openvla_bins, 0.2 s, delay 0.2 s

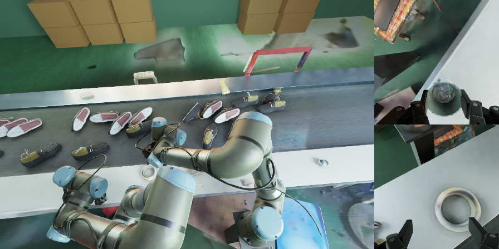R -195 260 960, -18 89 41, -90 -31 29, 88. L -462 390 856, 4 63 78, -64 -58 50, 52. Camera 978, -3 -63 -78

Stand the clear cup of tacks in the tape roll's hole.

157 130 123 141 152 131 255 128 128 128 128 128 128 34
